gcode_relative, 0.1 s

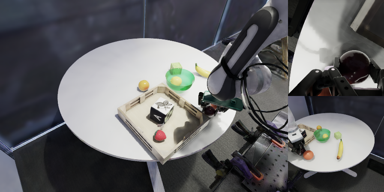R 404 -41 27, 1 0 -100, 87 49 0, 52. Camera 225 498 612, 54 -44 -71, -62 -78 1

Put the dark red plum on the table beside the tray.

G91 G1 X-0.8 Y1.1 Z11.0 A0.0 B0.0 C0.0 S10.9
